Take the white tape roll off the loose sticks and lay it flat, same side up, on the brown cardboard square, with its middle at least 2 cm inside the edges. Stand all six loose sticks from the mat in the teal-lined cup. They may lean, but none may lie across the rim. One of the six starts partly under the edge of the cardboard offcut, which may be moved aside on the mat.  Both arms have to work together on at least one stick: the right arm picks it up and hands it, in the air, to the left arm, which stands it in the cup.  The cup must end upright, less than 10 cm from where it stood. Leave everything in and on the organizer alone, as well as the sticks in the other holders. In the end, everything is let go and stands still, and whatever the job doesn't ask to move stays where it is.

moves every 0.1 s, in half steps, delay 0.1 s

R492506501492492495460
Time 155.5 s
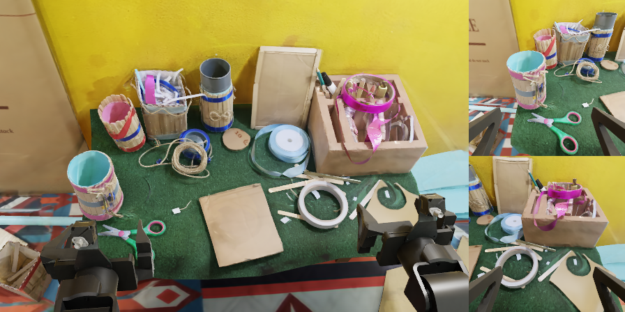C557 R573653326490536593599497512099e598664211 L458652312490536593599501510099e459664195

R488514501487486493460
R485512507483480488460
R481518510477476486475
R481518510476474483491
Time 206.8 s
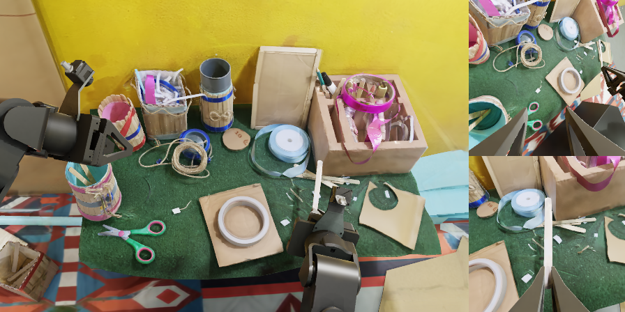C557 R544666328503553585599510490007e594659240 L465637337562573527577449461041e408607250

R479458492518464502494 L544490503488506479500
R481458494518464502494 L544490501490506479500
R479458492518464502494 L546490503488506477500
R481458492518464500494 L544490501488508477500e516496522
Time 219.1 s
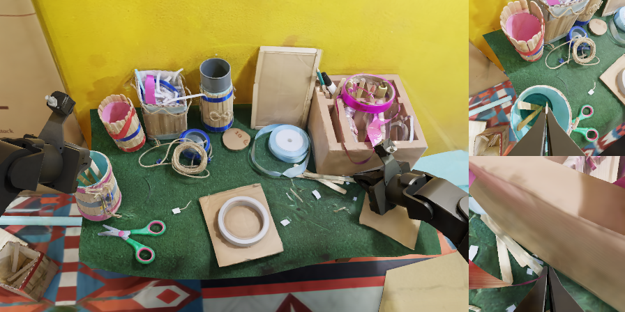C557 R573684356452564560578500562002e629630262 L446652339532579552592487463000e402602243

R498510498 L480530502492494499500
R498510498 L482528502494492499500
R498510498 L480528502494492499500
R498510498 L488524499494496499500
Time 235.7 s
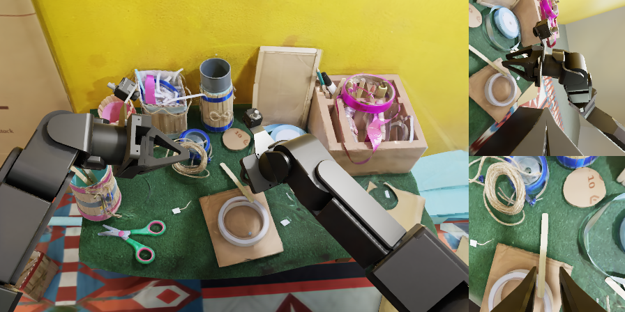C557 R515674349464588530583516553024e589634280 L489633333591540515542411481000e417619253

R486518501 L505470492506504499500
R484518500 L505470492508504499500
R484512498 L505470492508504499500
R486506497 L507472493506504499500
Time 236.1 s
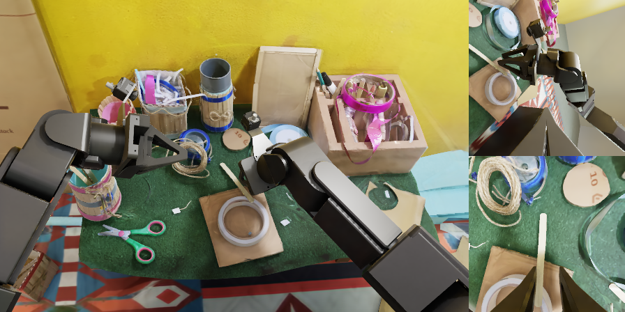C557 R515676349464588530583516553024e588634280 L489633333591539515542411481000e417619253

R486502497 L511472491506504499500
R486502499 L511472491506504499500
R486502499 L511472491508506499500
R486502497 L507478495506504499500
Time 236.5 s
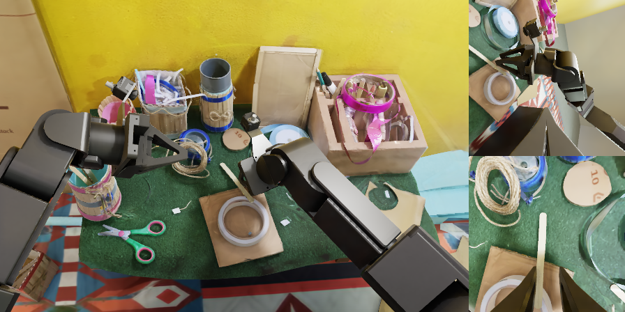C557 R514677349464589530584516553024e588634280 L489631333591539514541411479000e417618252

R490498499 L502488498
R496498502 L502494498
hold
hold
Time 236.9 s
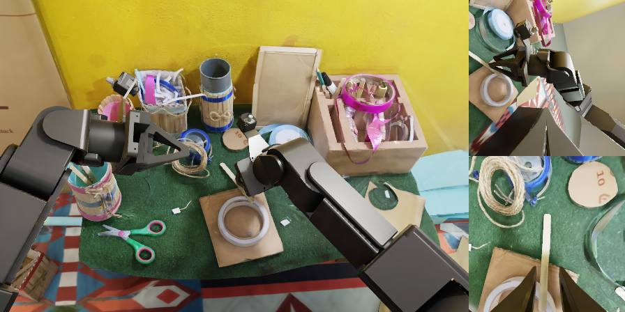C557 R513677349464589530583516553024e586634280 L490629332591538514541412477000e417618253

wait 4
R491506505
R485512508
R483514508498498500500
R489512507
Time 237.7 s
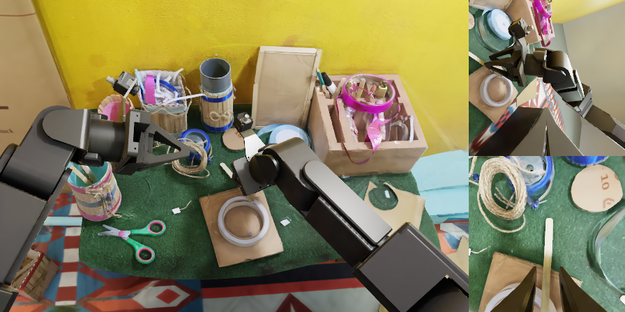C557 R511678350464588530583516554024e585633281 L490629332591538514541412477000e417618253

R499514506
R504516500
R502518498
R500520496
